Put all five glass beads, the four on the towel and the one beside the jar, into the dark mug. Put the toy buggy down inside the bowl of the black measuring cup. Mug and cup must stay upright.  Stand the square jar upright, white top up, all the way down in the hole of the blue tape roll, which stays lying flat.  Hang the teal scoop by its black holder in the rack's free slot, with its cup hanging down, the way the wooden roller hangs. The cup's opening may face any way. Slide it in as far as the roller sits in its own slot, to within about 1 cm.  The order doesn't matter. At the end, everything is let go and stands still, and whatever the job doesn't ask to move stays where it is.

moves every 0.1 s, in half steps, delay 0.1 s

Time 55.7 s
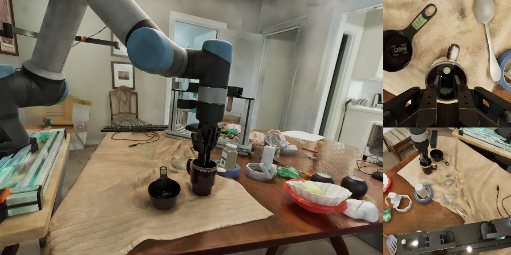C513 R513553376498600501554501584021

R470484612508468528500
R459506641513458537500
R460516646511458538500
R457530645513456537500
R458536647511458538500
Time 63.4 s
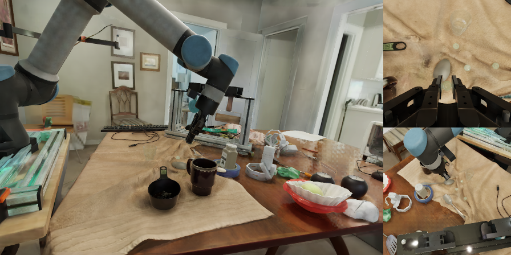C513 R503551410466594498490498600016

R545478351507474461500
R542488360505476462500
R536496371505478466500
R523512411503486477500
R512524443502490487500
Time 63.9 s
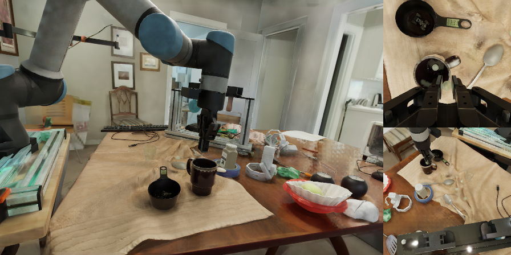C513 R513547380496600500472499596016

R502522480501496495500
R498516489
R496508498
R496508498
R496508498
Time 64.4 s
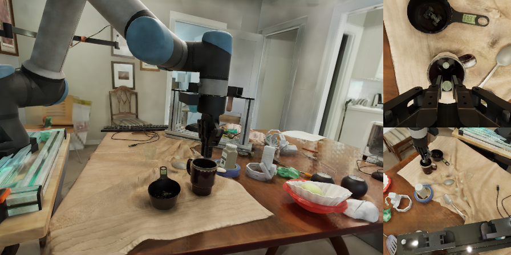C513 R514549375501600500470500595016

R496508498
R499506498
R499504498
hold
hold
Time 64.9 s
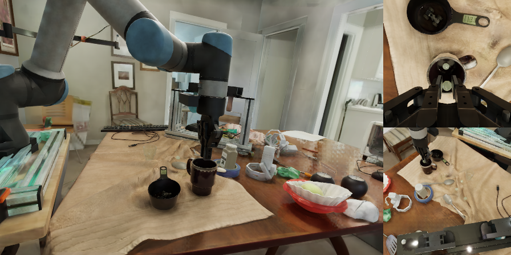C513 R514550375500600500470500595016

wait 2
R498516501
R498530501
R498542501
R500542500
R500538500
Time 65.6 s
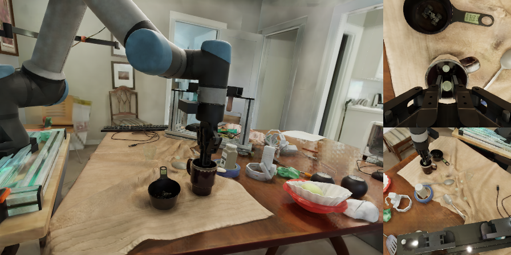C513 R514555375500600500470500595016

R498532501
R498518501
R498508501
hold
hold
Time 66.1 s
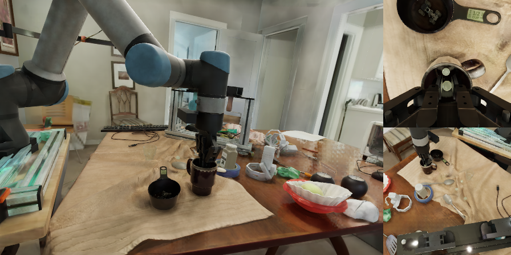C513 R514560375500600500470500595016

R500500500498500501505
R500498500498500501505
R500498500500500500505
hold
hold
hold
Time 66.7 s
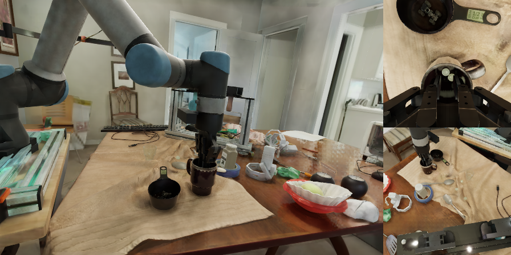C513 R514560375500600500470500595021

hold
hold
R500474500
R500452500
R497440511498498504500
R493444523497496507500
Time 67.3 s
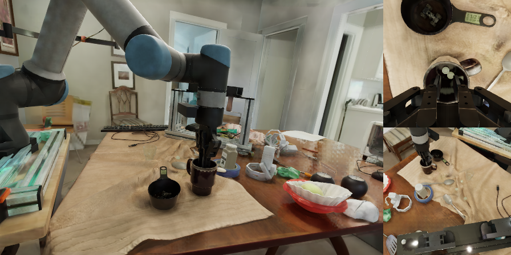C513 R513555375500600500470500595021

R473466568491488517500
R457484603485482525500
R447508633481478535500
R446518635481478535500
R445532636482478536500
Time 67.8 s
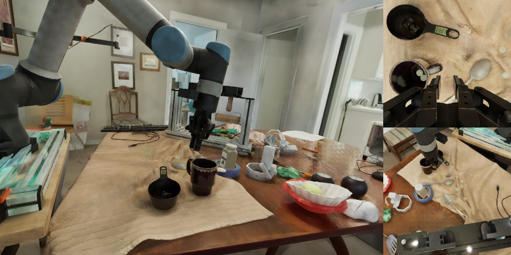C513 R504551398479597488457502590021

R444536635481476535500
R450546622483480534500
R455552611484482528500
R471554571491490520500
R483550541495492510500
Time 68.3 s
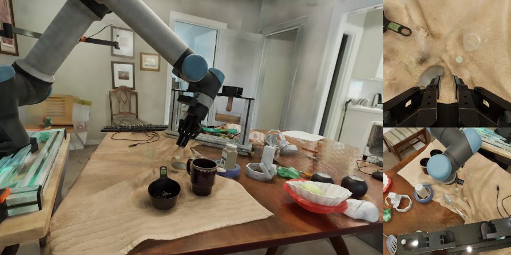C513 R494559422461588473443500582021

R495530510
R497514507
hold
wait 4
R500520500
R500538500500502500500
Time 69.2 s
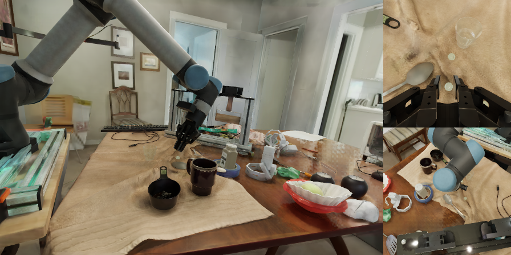C513 R492564426459586471441500581021

R499540498
R497528499
R501514495
R504510491
R506504487
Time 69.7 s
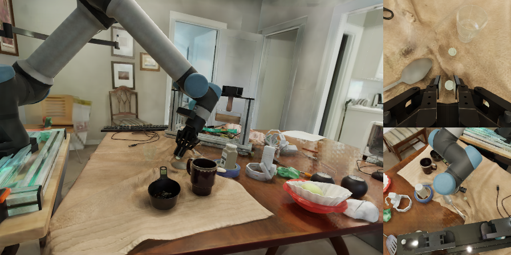C513 R493570425459587471442500582021

R505502485
R507500484
R509502483
R507502489
R503502493
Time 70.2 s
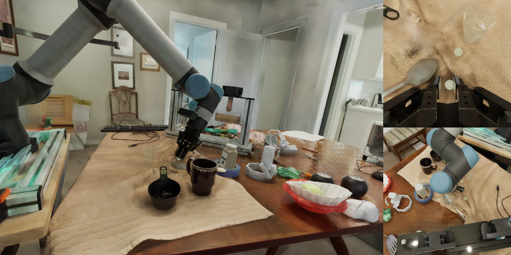C513 R494571422459587471443500582021

hold
hold
hold
hold
hold
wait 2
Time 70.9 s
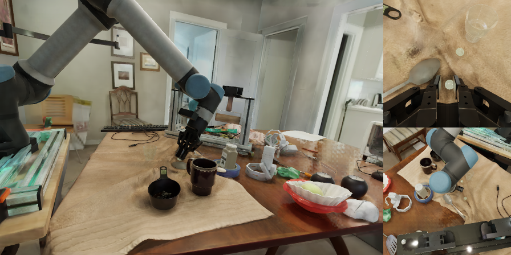C513 R494571422459586471442500582021

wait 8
R497500502
R492500507
R494502506
R498502504
hold
hold
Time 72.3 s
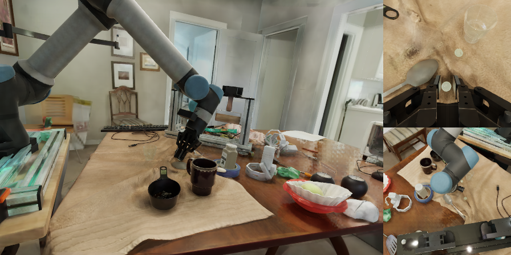C513 R493572423459586471442500581021

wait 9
R501498502500500500495
R501498502500500500495
R501496502500500500495
hold
R500482500
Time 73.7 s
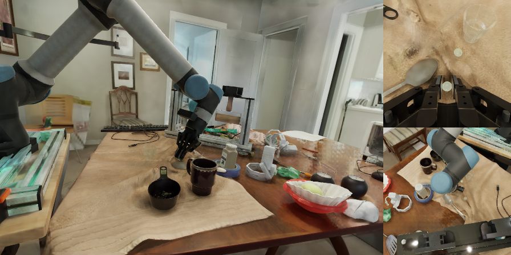C513 R493571423459586471442500582016

R500466500
R500442500
R503428501
R503436501
R503452501
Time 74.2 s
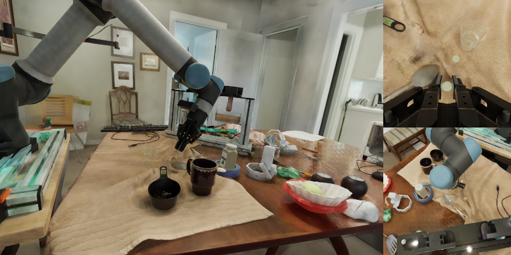C513 R493561423459586471442500582016

R503478501
R503488501
hold
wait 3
R509494483501504495500
R516490465505510490500
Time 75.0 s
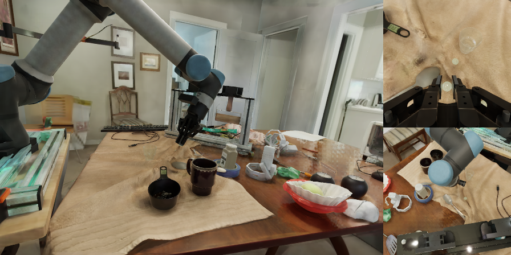C513 R494557423459587471442500582016

R532480425508520479500
R542476400513526471500
R549470379514532466500
R550470378514532466500
R550472374513534464500
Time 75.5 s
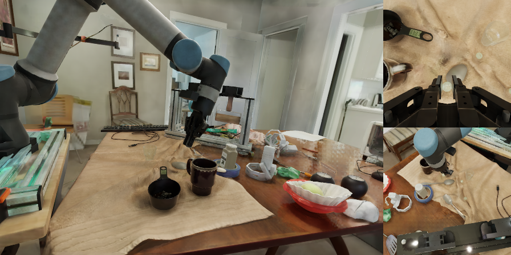C513 R502552404473595485459503591016

R550476374513532464500
R544486387514530468500
R539492399511526472500
R527508432507518481500
R515516456504510488500
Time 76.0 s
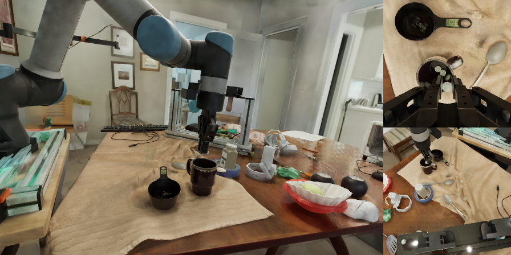C513 R513548379496600498482501598016

R504518484
R499512491
R496506498
R496506498
R496506498
R499506498
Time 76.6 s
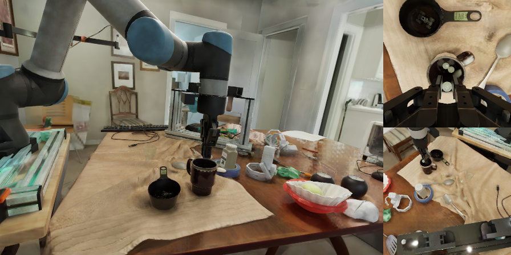C513 R514549375500600500485500599016

R499504498
hold
hold
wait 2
R499516498
R499530498
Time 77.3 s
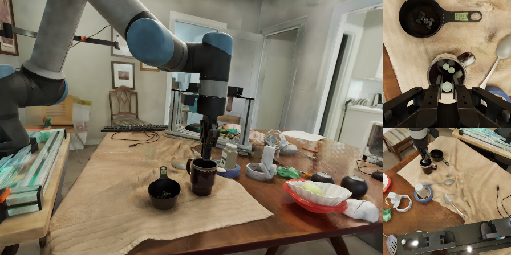C513 R514550375500600500485500599016

R499542498
R500542500
R498538501
R498532501
R498518501
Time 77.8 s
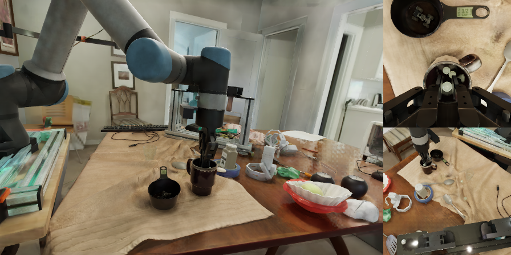C513 R514558375500600500485500599016

R500508500
hold
hold
R500500500500500500505
R500500500500500500505
R500500500500500500505
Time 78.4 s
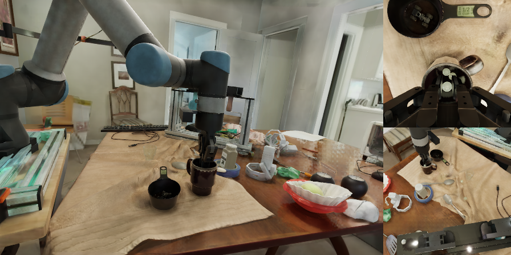C513 R514560375500600500485500599019

hold
hold
hold
hold
hold
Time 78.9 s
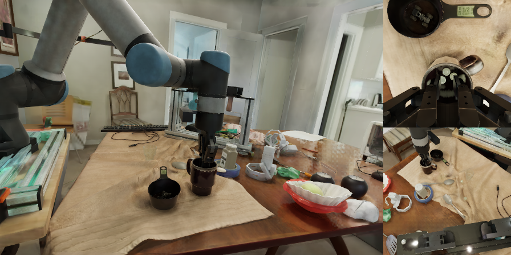C513 R514560375500600500485500599021

R500476500
R500452500
R495438515499504503500
R493442530500506504500
R477462577502514515500
R463478616503522524500
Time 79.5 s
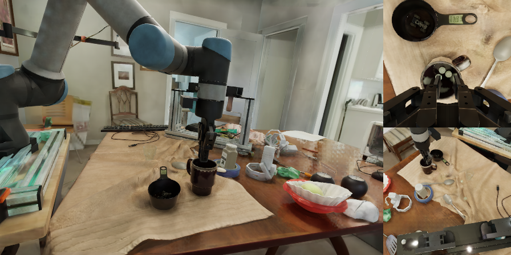C513 R512551379496600500488499599021

R453496646501528529500
R450504649501530529500
R451514651501528529500
R450518652503528531500
R451524651503528531500
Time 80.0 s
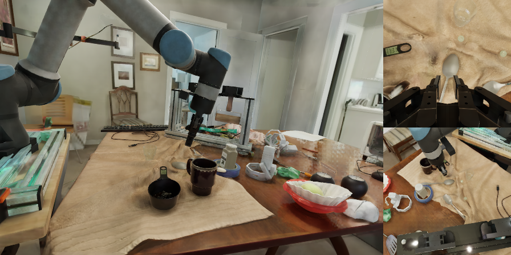C513 R501552410474596505509497600021

R451528651503530531500
R456536639503528528500
R458542628502524527500
R472544585501516518500
R484542552501510509500
